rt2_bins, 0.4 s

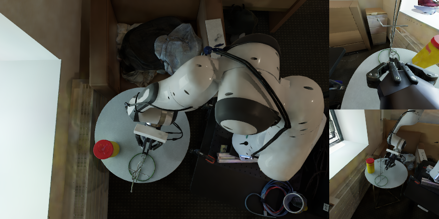R 441 183 31, 2 82 -57, 100 -2 -1, 15. Camera 370 111 1011, 4 -15 -99, -96 -29 0

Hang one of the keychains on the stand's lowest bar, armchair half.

0 128 134 118 129 128 119 255
